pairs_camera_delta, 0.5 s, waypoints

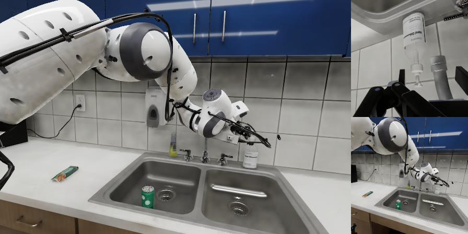R 315 93 844, 54 51 67, -72 -14 68, 71. Camera 432, 3 -99 -15

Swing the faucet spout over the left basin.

position x=+4 y=+6 z=+14 rotation rx=+0.2 ry=-0.2 rz=-0.4 grip=-1
